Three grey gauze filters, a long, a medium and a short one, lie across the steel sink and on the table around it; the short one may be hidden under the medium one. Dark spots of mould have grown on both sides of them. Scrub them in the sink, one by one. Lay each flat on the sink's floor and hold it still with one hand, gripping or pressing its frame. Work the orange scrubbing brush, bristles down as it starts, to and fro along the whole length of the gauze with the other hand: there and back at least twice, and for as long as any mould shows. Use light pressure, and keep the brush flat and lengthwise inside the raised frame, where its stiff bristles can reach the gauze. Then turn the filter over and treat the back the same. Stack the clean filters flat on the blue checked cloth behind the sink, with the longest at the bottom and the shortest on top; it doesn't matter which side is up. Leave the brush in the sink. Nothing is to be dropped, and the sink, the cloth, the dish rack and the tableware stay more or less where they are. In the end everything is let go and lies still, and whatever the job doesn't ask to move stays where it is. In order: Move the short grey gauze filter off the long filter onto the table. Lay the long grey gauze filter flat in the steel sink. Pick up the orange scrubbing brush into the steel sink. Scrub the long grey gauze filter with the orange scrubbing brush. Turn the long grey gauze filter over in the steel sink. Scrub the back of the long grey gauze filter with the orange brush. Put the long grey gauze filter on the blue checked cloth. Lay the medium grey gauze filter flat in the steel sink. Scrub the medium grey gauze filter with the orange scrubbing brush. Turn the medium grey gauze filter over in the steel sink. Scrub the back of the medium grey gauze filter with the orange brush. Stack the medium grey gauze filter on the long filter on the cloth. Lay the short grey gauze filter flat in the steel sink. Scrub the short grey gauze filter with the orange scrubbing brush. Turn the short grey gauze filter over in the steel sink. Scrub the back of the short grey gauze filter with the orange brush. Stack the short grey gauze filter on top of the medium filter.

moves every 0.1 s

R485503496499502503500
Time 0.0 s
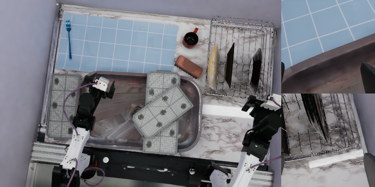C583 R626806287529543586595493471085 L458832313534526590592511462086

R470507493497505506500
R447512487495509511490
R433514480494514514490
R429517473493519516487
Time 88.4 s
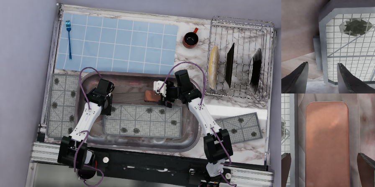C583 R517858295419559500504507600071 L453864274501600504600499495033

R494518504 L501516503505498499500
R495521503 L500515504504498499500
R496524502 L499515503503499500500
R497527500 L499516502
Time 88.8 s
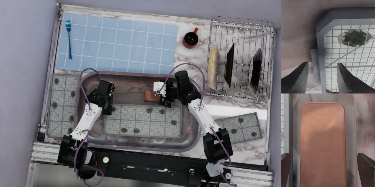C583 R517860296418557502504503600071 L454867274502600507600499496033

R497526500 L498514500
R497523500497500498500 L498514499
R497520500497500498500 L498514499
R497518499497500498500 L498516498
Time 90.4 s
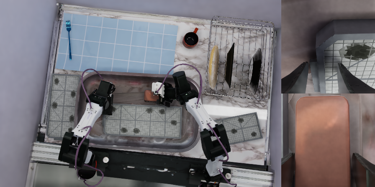C583 R516866296419559501505505600056 L454872275502600507600499496033

R500499500501500500460 L498510499
R500499500501500500460 L498510499
R500499500501500500460 L498510499
R500499500501500500460 L498510498
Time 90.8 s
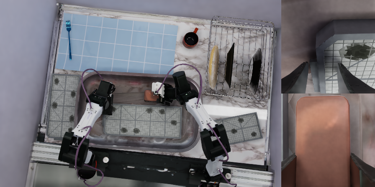C583 R516867296419559501505505600051 L454872275502600507600499496033

L498510499
L498510499
R500484500 L498510499
R500469500 L498510499
R500452498 L498510499
R500434497 L498510499
R500430489 L498510499
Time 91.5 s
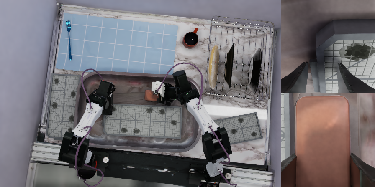C583 R516859296420560501505504600051 L454872275502600507600499496033

R501435479 L498510499
R505455454498498501490 L498510499
R508473437496498500490 L498510499
R511491421494498500490 L498510498
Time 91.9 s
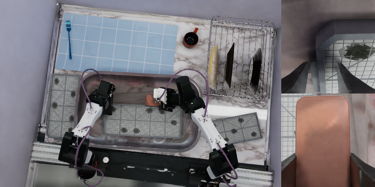C583 R517846284419559502503502600051 L454872275502600507600499496033

R511497418494499500490 L498510499
R508500434497499501490 L498510499
R505502452 L498510499
R501514475 L498510498
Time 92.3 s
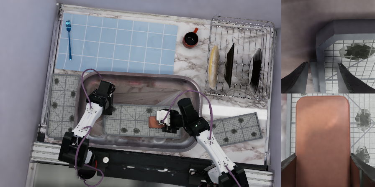C583 R521848261420560497501506600051 L454872275502600507600499496033

R500526487 L498510499
R498530498 L498510499
R497528503 L498510499
R495521508502501502490 L498510499
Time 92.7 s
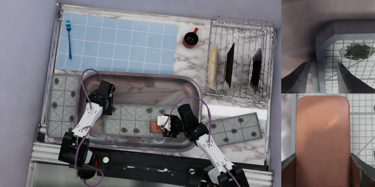C583 R522858257420560498502507600051 L454872275502600507600499496033

R495518508 L498510498
R495515507 L498510498501499500467
R495514505 L498510499501499500467
R496510503 L497511498501499501474
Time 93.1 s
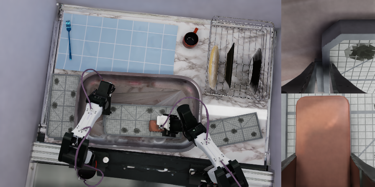C583 R522862258420560499503505600051 L453872275500600508600500496015

R497506503 L500511498500499499485
R497502503 L500511498500499499485
R497501502 L500511498500499499485
R498502501 L500511498
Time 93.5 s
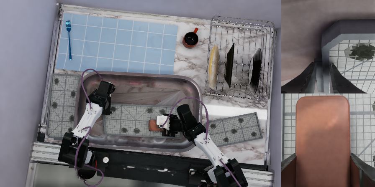C583 R522863259420560500503504600051 L453872275500600508600500496015

R498502500 L500511498
R498501500 L500511498
L500511498
L500511498
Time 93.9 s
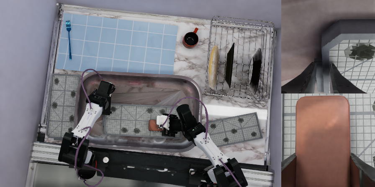C583 R521864259420559500503505600051 L453872275500600508600500496015

R493500498 L500511498
R487498495 L500511498
R477498494 L500511498
R470499494 L500511498
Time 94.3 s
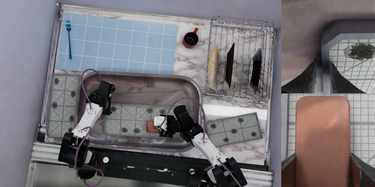C583 R518864258419559498502505600051 L453872275500600508600500496014

R464498497 L499511498
R460498499 L498511497500500500493
R455499500 L498511497500500500493
R453500499 L498512497500500500493
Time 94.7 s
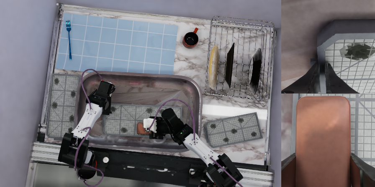C583 R505864255419559496499505600052 L454871275501600508600499496007

R465501502500503500490 L499511497
R465501503500504500490 L499511497
R463502504500504499490 L499511497
R466502504501503499490 L499511497
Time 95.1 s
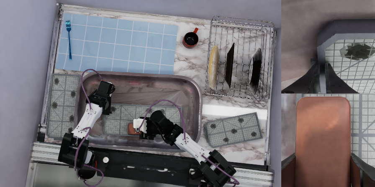C583 R494864254419558497500506600052 L454872275501600509600499496007

R462503504 L499511497
R461501504500503499490 L499511497
R465501506500503499490 L499511497
R461500505500503499490 L499511497
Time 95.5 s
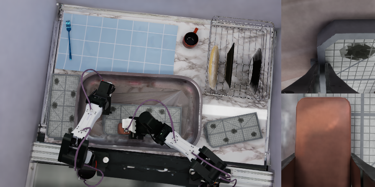C583 R482864254419558496499506600052 L454871275501600509600500496007

R461502505501503499490 L499511497
R465503505501503498490 L499511497
R466503505501503498490 L499511497
R469503505500503498490 L499511497
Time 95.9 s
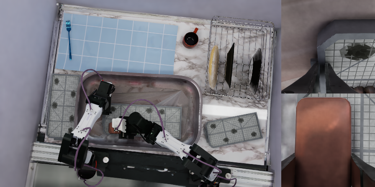C583 R471864255418558497500505600052 L454872275501600509600500496007

R493506503500503498490 L499511497
R519508501500503497490 L499511497
R541510499500502497490 L499511497
R543510498499502496490 L499511497
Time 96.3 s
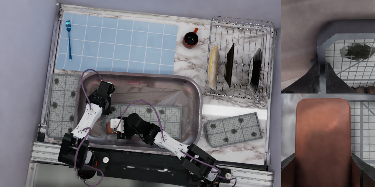C583 R470864255416555498500504600052 L454872275501600509600500496007

R551510497498501494490 L499511497
R555511497498501494490 L499511497
R562511497498501493490 L499511497
R554511497498501493490 L499511497
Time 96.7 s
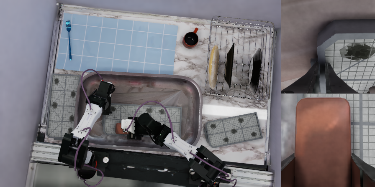C583 R482864255416554499501504600052 L454872275501600509600500496007

R553511497498501493490 L499511497
R554511496498500493490 L499511497
R562512495498501493490 L499511497
R554513496498501493490 L499511497
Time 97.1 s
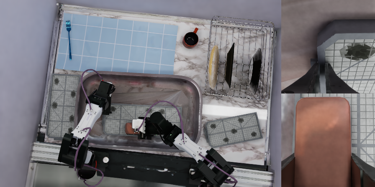C583 R494864255416554499501503600052 L454872275501600509600500496007

R553513494498501493490 L499511497
R554513493498500493490 L499511497
R561513491497500493490 L499511496
R553514491497500493490 L499511497
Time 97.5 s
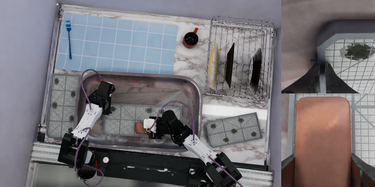C583 R507865256416554500502502600052 L454872275501600509600500496007

R552516489496500493490 L499511497
R553516486496499494490 L499511496
R560515486496499494490 L499511496
R553516486496499493490 L499511497
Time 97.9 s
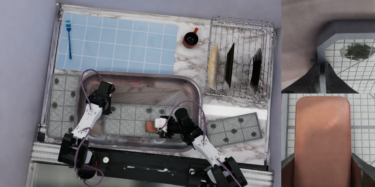C583 R519865257415553502503501600053 L454872275501600509600500496007

R530513486495498493490 L499511497
R509511486495498493490 L499511497
R492510490495498493490 L499511497
R482510496495500493490 L499511496
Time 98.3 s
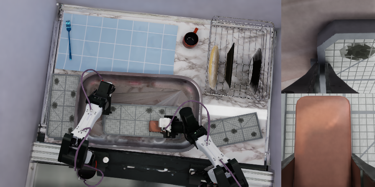C583 R521865258416554501502501600052 L454872275501600509600500496007

R470510500495500493490 L499511496
R463508505495501494490 L499511497
R474508504496502495460 L499511497
R472508507497502495460 L499511497
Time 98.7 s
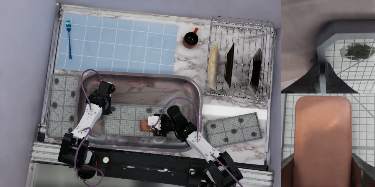C583 R511865259417556498500503600053 L454872275501600509600500496007

R470507509497503496460 L499511496
R469506510498503496490 L499511496
R464506510499503496490 L499511497
R463506509499503496490 L499511497
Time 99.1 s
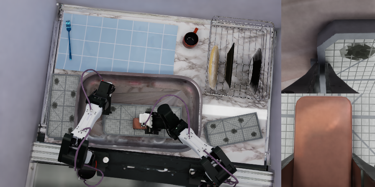C583 R500865261418557497500505600053 L454872275501600509600500496007

R465506508499503497490 L499511496
R462506507499503497490 L499511497
R461506505499503497490 L499511497
R463506505499503497490 L499511496
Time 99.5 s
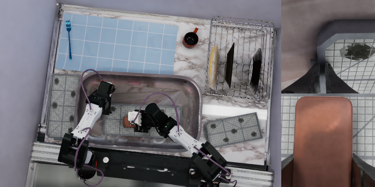C583 R487866263418557497500505600053 L454872275501600509600500496007

R460506503500502497490 L499511496
R460508502500503497490 L499511497
R462507502499503497490 L499511497
R463507502499503497490 L499511497
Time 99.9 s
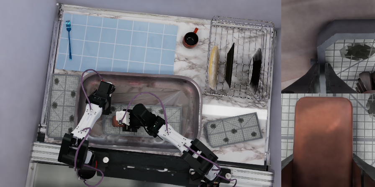C583 R474866263418557498500504600053 L454872275501600509600500496007

R465507502499503497490 L499511496
R492508501499503497490 L499511496
R518509498499502496490 L499511496
R542511497498502496490 L499511496
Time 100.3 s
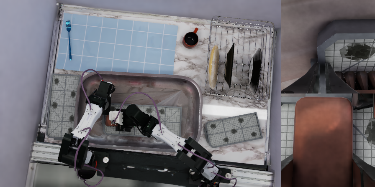C583 R468866264417555499500503600052 L454872275501600509600500496007

R544511496498502495490 L499511496
R552511495497501494490 L499511496
R557510498497502493490 L499511496
R564510497497502493490 L499511496
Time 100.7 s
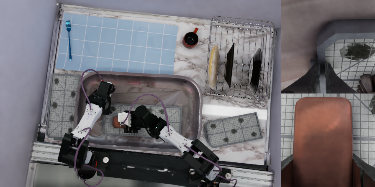C583 R476866262416554498499503600052 L454872275501600510600500496007

R556511498497502493490 L499511496
R555510497498502493490 L499511496
R555510496498501493490 L499511496
R562508494498501493490 L499511496
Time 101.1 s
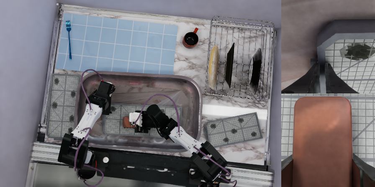C583 R489866262416554498500503600052 L454872275501600510600500496007

R554509496497501493490 L499511496
R554510495497501493490 L499511496
R553511493498500494490 L499511496
R560511490498500494490 L499511496
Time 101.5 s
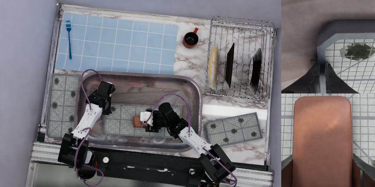C583 R503866264416554499501502600052 L454872275501600510600500496007

R553512491497501494490 L499511496
R552512489496500494490 L499511496
R552513487496499494490 L499511496
R559515486496500494490 L499511496
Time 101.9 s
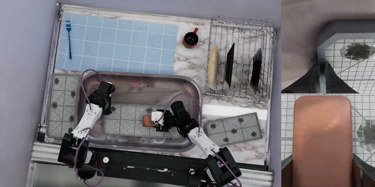C583 R513866264416554500501501600052 L454872275501600510600500496007

R552514486496500493490 L499511496
R531512488496499493490 L499511496
R511510489495498493490 L499511496
R495510495495499493490 L499511496
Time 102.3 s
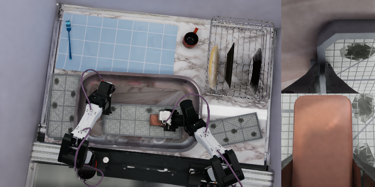C583 R522866265415553501502501600052 L454872275501600510600500496007

R486511501495500493490 L499511496
R474511507495500493490 L499511496
R466510511496501494490 L499511496
R462509516497501494490 L499511496
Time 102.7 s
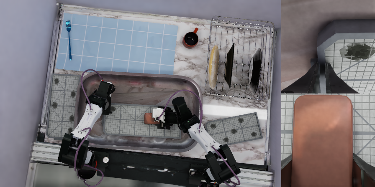C583 R513867268417555498500504600053 L454872275500600510600500496007

R461510519498502495490 L499511496
R470509517498503495490 L499511496
R469509515499504496490 L499511496
R466509513499504496490 L499511496
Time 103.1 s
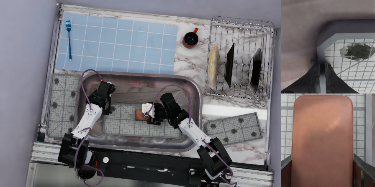C583 R502867272417556497500505600053 L454872275500600510600500496007

R469509511500503496490 L499511496
R464508508500502496490 L499511496
R463508505499503496490 L499511496
R466508503499503496490 L499511496
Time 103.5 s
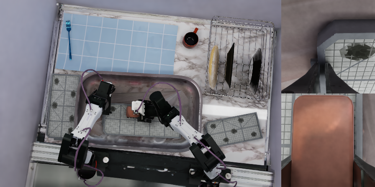C583 R491867275417556498500504600053 L454872275500600510600500496007

R463509501499502496490 L499511496
R462508501498502496490 L499511496
R465507501498502497490 L499511496
R467506499498502496490 L499511496
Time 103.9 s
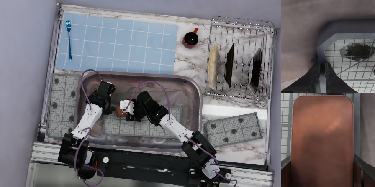C583 R478868276417556498500503600053 L454872275500600510600500496007

R471506498498503496490 L499511496
R494507497498502496490 L499511496
R519510496498502496490 L499511496
R540511495497502496490 L499511496
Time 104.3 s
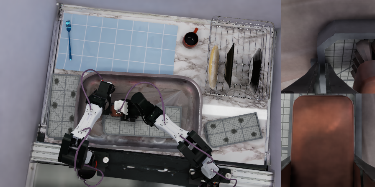C583 R473868276417555499500502600052 L454872275500600510600500496007

R554511493497502496490 L499511496
R563509494496501494490 L499511496
R566509496497502493490 L499511496
R566510496497502493490 L499511496
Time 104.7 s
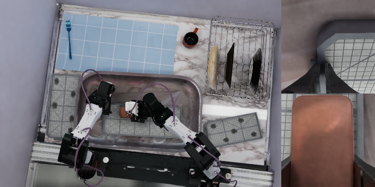C583 R486868275416554499500502600052 L454872275500600510600500496007

R566510494497501493490 L499511496
R564509493497501493490 L499511496
R564509492496501494490 L499511496
R564509491496501494490 L499511496
